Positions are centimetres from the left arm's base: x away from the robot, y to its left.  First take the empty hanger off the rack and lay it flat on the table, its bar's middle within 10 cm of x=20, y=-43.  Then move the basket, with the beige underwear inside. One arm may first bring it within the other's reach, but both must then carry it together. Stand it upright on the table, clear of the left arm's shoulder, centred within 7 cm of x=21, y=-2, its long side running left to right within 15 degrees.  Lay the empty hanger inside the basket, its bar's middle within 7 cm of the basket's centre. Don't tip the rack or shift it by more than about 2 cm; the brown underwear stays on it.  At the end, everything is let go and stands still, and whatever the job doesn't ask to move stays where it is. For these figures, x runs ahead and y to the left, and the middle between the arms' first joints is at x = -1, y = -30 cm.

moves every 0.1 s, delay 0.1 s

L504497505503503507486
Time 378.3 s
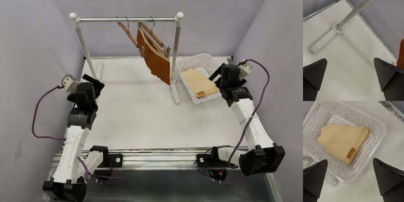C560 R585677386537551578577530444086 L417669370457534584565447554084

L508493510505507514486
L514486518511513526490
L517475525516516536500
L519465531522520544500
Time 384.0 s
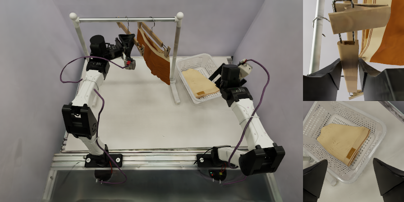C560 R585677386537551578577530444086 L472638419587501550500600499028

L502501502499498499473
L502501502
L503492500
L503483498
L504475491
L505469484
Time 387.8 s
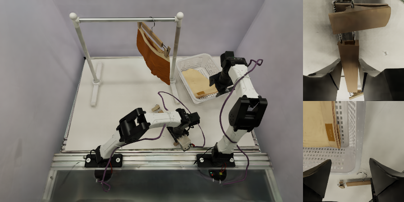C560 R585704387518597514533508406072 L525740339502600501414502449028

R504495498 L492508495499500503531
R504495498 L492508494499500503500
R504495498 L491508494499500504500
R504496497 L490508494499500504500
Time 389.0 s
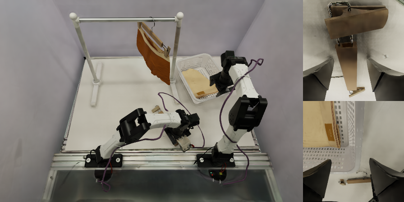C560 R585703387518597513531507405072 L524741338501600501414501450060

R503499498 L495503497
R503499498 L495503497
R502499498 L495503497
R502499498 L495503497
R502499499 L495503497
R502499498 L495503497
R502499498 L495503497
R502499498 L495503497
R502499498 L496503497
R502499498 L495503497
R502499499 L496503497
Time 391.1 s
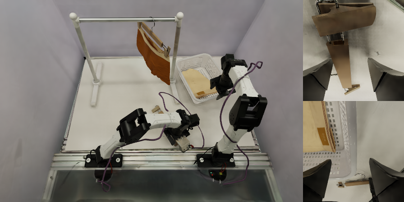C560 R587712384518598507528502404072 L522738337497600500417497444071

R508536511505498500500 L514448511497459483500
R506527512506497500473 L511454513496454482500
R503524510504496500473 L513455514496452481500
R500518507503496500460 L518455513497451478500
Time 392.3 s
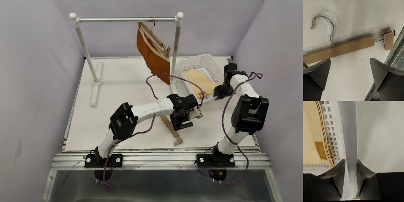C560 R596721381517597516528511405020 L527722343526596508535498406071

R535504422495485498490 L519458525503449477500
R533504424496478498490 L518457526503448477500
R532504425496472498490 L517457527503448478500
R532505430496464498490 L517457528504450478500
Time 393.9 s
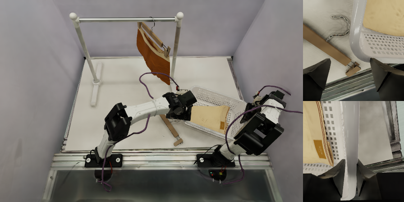C560 R622721346497597524593511466020 L532715349525591533596481480071

R500502501498482497490 L510465516509497491500
R500502501499487497490 L510465516509498491500
R501502501499489497490 L510465516509498491500
R501502501499491497490 L510465516509498491500
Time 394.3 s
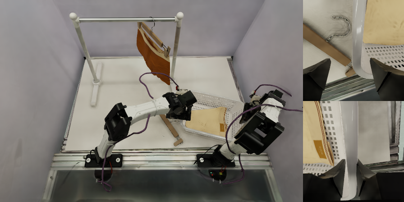C560 R621721346495597523596511474020 L532715349524591533596481480071

R502502501499492497490 L510465516509498491500
R502502501499492497490 L510465516509498491500
R502502501499492497490 L510465516509498491500
R502502501499492497490 L510465516509498490500
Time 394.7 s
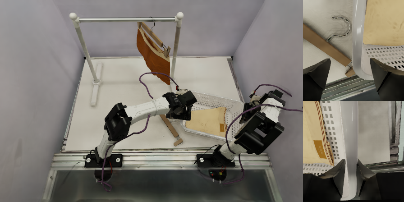C560 R621721346495597523596511474020 L532714349525591534596481480071

R502502501499492497490 L509467514508498491500
R502502501499492497490 L508471512507499492500
R502502501499493497490 L507473511506499493500
R503502500499495497490 L507473511506499493500
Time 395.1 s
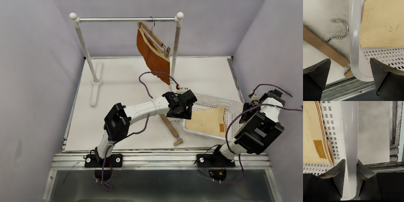C560 R620721346494597522597511478020 L533713350526590536596480480071

R504502499499496497490 L507473511506499493500
R504502499499498497490 L507474511506499493500
R504502499499498497490 L506475510506499493500
R504502499499498497490 L505477510506499493500
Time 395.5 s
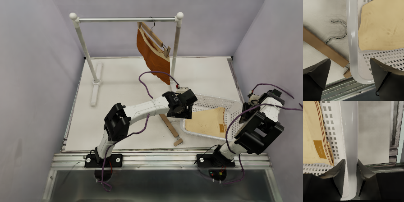C560 R620721346494597522597511479020 L533711350527589537596479480071

R504502499499498497490 L505479509505499494500
R504502499499498497490 L504482508505499495500
R504502499499498497490 L503485508504499496500
R505502499499499497490 L504485508504499496500
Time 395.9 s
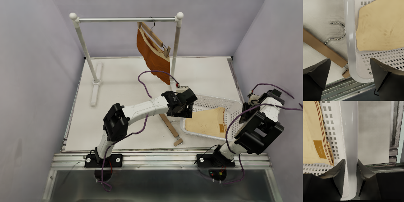C560 R620721346494597522597511479020 L534710351528588538596478480071

R505502499499499497490 L504485507504499496500
R505502499 L504485507504499496500
R505502499 L504485507504499496500
R505502499 L504485507504499496500
R505502499 L504485507504499496500
R505502499 L504486506503500496500
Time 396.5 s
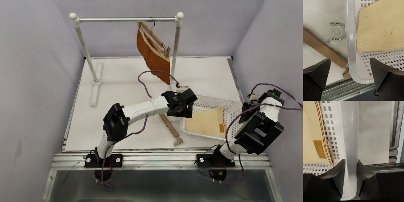C560 R620721346494597522597511480020 L534709351528588539596478480071

R505502499 L503488505502500496500
R505502499 L502492504502500497500
R505502499 L501496503
R505502499 L500498503
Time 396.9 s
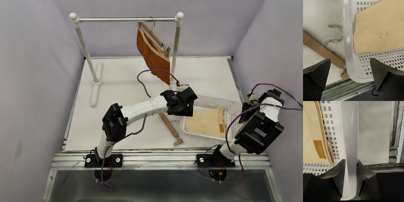C560 R620721346494597522597511480020 L535707352531586541595476480071

R505502499 L500499502
R505502499 L499499502
R505502499 L503510502
R505502499 L506521502
R505502499 L510535505500499500500
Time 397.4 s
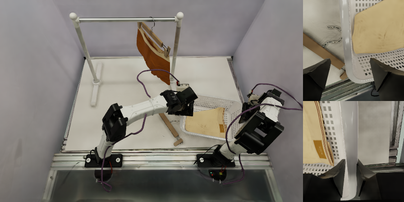C560 R620721346494597522597511480020 L536706353533585542594474480071

R505502499 L511550506
R505502499 L512555509498499503500
R505502499 L512558511497499504500
R505502499 L508553509497499505468
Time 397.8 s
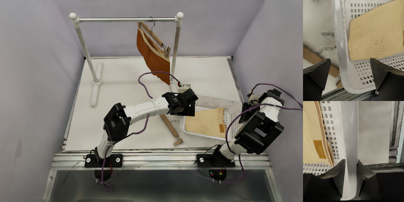C560 R620721346494597522597511480020 L540713355534583543594472480071

R505502499 L504545508497499504468
R505502499 L501533504498500504460
R505502499 L500527501498500503460
R504502499 L501526500498501503465
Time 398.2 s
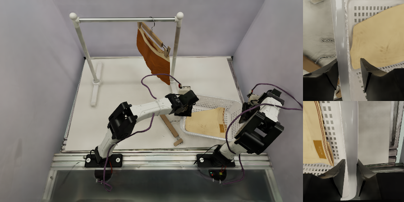C560 R621721346495598522598509480021 L539719358530585544595476482017

R502502499 L507523498498502500484
R503502499 L507523498498502500484
R502502499 L508523497497502500484
R500489503500497499490 L504510492498499500490
R498477506500494499490 L501498488497496500490
R491461511500489499490 L493482481498491500490
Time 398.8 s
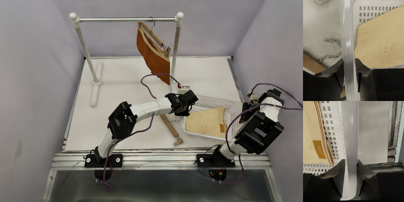C560 R622719348497598520598507483020 L540719357530585543595474485017

R482449514500486500490 L483466476498487501490
R456453515501484503490 L458461473499485502490
R434462514501484505490 L437464470500484503490
R414477509500485508490 L419480470500486503490
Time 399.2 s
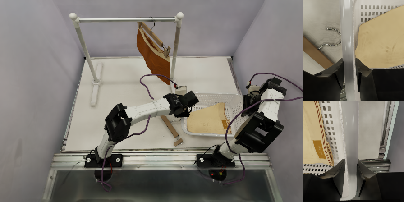C560 R614708354496598519600505497020 L531709351524586546597474498017

R407483505501488508490 L414489473500488502490
R406487497501494509490 L413497482501493502490
R406494491501500510490 L413502488501498502490
R407498480499508511490 L413506497500505503490
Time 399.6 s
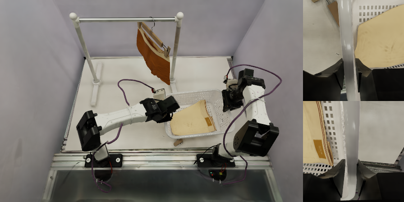C560 R585704357489597519599509514020 L504704343519585549596473511017

R408500474499514512490 L413507504500510503490
R411500468498520512490 L416507510500515503490
R413500465497523511490 L419508512500518502490
R415500463496525511490 L423509512500520502490
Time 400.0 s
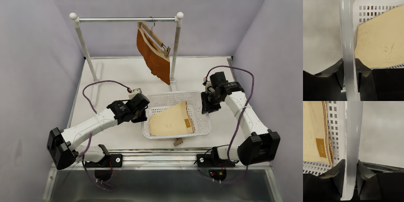C560 R556703352482595524598516511020 L474703345522585548596473504017

R415501462495526511490 L425510511500520502490
R415502461493527510490 L428511510499521501490
R416502462492528509490 L431511510499523500490
R414504468491526508490 L430513510498521500490
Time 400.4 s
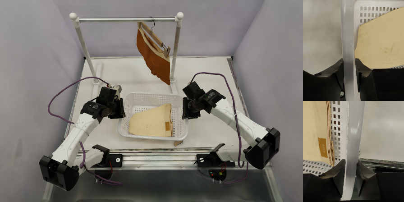C560 R529704343481594529598521498020 L447703348526586545596475492017

R413502474492524507490 L430513511499520498490
R416502491493517507490 L431512511501513497490
R418503507495511507490 L430511510502508497490
R426507525495501506490 L435515506503499497490
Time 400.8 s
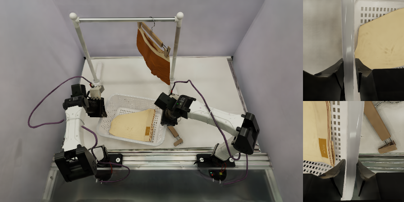C560 R503708339484595528597521487019 L422707350528587541596475487017

R431510534495494506490 L439518505503495496490
R444516532495491505490 L453524503503495496490
R453519527496489505490 L464528504502496495490
R470521516496493505490 L482531506503500495490
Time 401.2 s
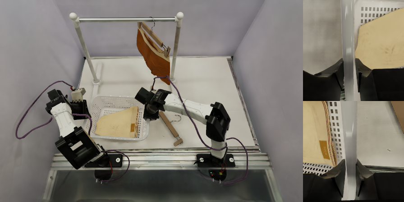C560 R482716351480595525597522496018 L399714349520587545598478500017

R482523506496496504490 L495535505503502493490
R492519498495499503490 L505533503502504493490
R495515495495500503490 L508529503502505493490
R496510493494500503490 L509522503502505493490
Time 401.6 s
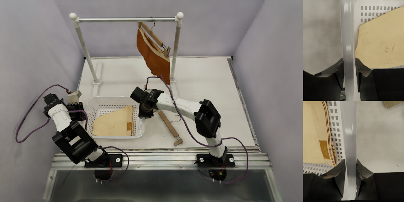C560 R479721354479594528597522498017 L397719350519586547598478501017

R497508491493500503490 L510521501500505493490
R499507490492500503490 L511520499499505493490
R498507490492500503490 L511520499499505493490
R498507489492500503490 L511520499499505493490
R498507489492500503490 L511520499499505493490
R498507489492500503490 L511520499499505493490
R498507489492500503490 L511520499499505493490
R498507489492500503490 L511520499499505493490
R498507489492500503490 L511520499499505493490
R499507490492500503490 L511520499499505493490
R499507490492500503490 L511520499499505493490
R499507490492500503533 L511519498499505493534
R498507489492500503533 L511519498499505493534
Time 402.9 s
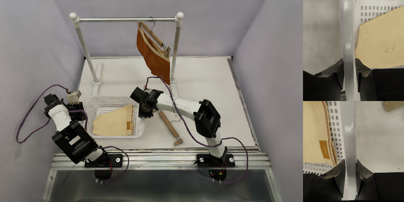C560 R479721354479594528597523499019 L397719351519586548598478500019

R498507489492500503530 L511519498499505493530
R497503493494502503500 L512517497498504492500
R497501494495503503500 L513516496498503492500
R497500495495503503500 L514516496497503491500
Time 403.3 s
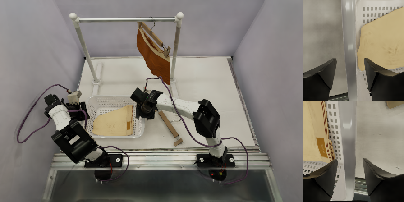C560 R479723352478594525598522500049 L396720352518586548598480499050

R497500495495503503500 L514515495497503491500
R499489494495503503500 L513504492497503491500
R500477492495503503500 L511493489498503491500
R511459486497501503522 L510472486498503491500
R520440482500498502522 L508452486499503492500
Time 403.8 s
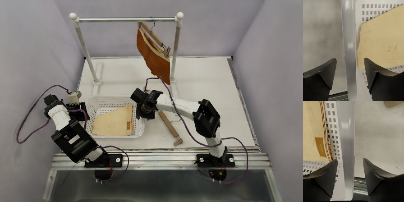C560 R480723352480595524598520501055 L395718350519586547598478500050

R542443474507491501516 L513442490500504492500
R561449469515484500500 L521444491499504491500
R576476470520479498500 L528459492497504489500
R578499478523476496500 L529472494496504487500
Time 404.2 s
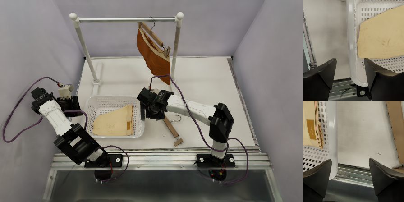C560 R498711343480593530597515518071 L393698349515585550599483499050

R562516495523477498500 L527484495496503487500
R548522504522479499500 L524490497496503488500
R529516511518483502500 L520495498497502488500
R519509514515488504500 L518497500497502489500
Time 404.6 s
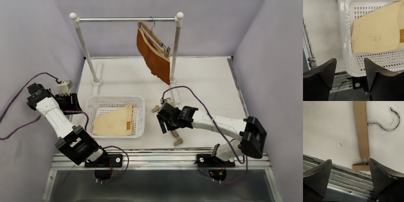C560 R519720338479589541590501544071 L396692348518586548598481498050

R508501514512492506500 L515500501498502490500
R504499511509495507500 L514503501498502490500
R501497508506498507500 L513505502498501490500
R499496506504500507500 L513505502498501490500
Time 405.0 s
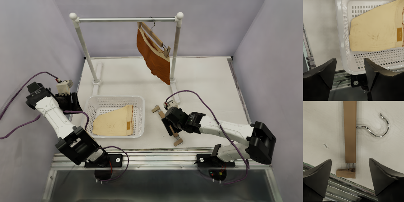C560 R524722340475585546584496553071 L397691347518586547598480498050

R498495505503502507500 L513505502499501491500
R497494504501503507500 L512505502499502491500
R497494503501504507500 L512505502499502491500
R496494503500504507500 L512505502499502491500
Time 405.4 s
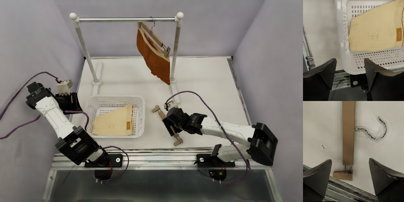C560 R524723341474584548584495555071 L397691347518586547598480498050

R496494502500504507500 L512505502499502491500
R497494502500504507500 L512505502499502491500
R497494501500505507500 L512505502499502491500
R497495501499505507500 L512505503499502491500
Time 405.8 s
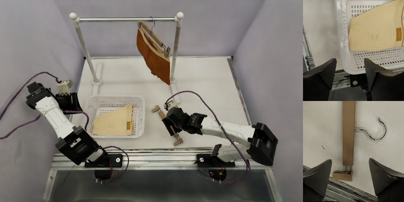C560 R524722341473584548583495555071 L397691347520586547598479498050

R497495501499505506500 L510504503499502492500
R497495501499505506500 L507503502499501495500
R497495501499505507500 L505501501500501497500
R497495501499505507500 L504501501
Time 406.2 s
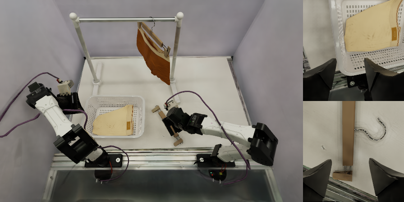C560 R524722341474584548583495555071 L399692348524585546597475497050

R497495501499505506500 L503501501
R497495501499505506500 L503501501
R497495501499505507500 L503501501
R497495501499505507500 L503501501
R497495501499505507500 L503501501
R497495501499505507500 L503501501
R497495501499505507500 L502501500
R497496500499504506500 L502501500
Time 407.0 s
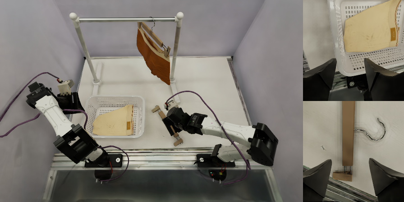C560 R524722341473583549584496554071 L399692348525585547596474497050

R497497499499503505500
R497499498498502503500
R497501498
R498501498
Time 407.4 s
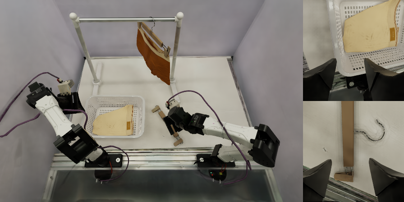C560 R523721342472582550585498552071 L399692348525585547596473497050

R498501498
R495511500
R493522502
R492534503
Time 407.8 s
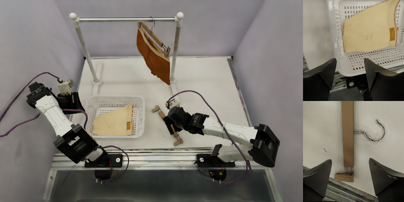C560 R523722342471582550586498552071 L399692348525585546596473497050

R492542504
R491537503
R490529503500500504500
R489520503500500505500
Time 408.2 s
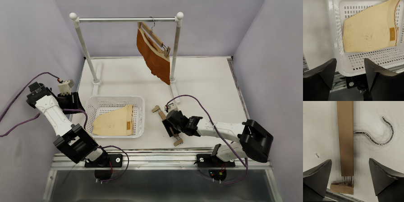C560 R524735342474583549586497551071 L399692348525585546596473497050

R490515502500500504500
R491513502500500503493
R493514500499500502493
R495514499499500502486
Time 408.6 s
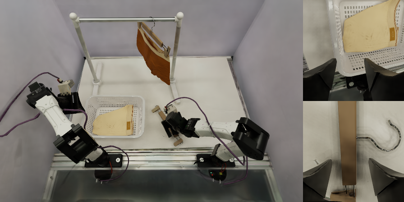C560 R522739343472582550586498551064 L399692348525585546596473497050

R496514498498500501491
R497510498498500501460
R497508498498500501460
R500508497498500500460
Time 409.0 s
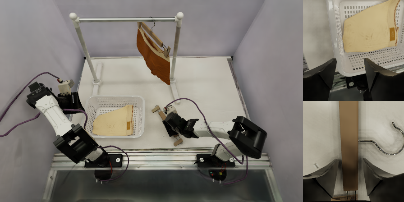C560 R521740344471581551586499551028 L399692348525585546596473497050

R501508496498500499473
R501508496498500499473
R501508496497500499472
R501508496
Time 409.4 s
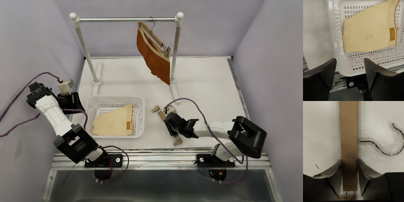C560 R521740344470581551586499551028 L399692348525585546596473497050

R501508496
R501508496
R501508496
R501507496
R501507496
R501508496
R501508496
R503495495498500499490
R506483494
R509459493499500500490
R511435493501500501490
R506414496503500503490
R505404498503500503490
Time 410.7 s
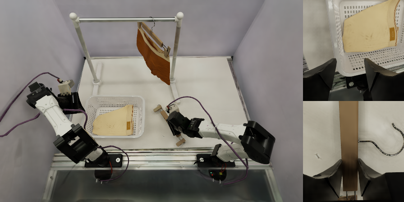C560 R523726343468579552586501551028 L399692348525585546596473497050

R493415498501496499490
R481429497500492496490
R457459498498486493490
R439482499498480492490
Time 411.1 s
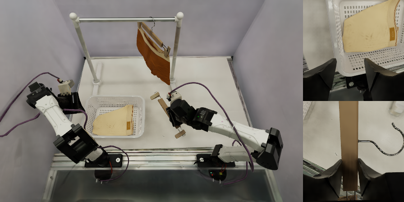C560 R513700345463576553583502556028 L399692348525585546596473497050

R426498501498477493490
R420500503498475495490
R414493505499474499490
R409488506500473502490
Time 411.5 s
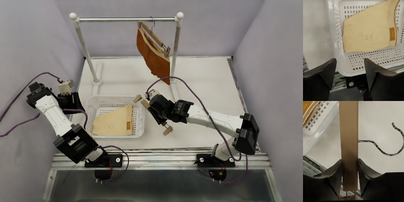C560 R493704347461581543572498570028 L400692348525585546596473497050

R409488504500472503490
R411491502500472502490
R413493500499471500490
R415494499499471499490
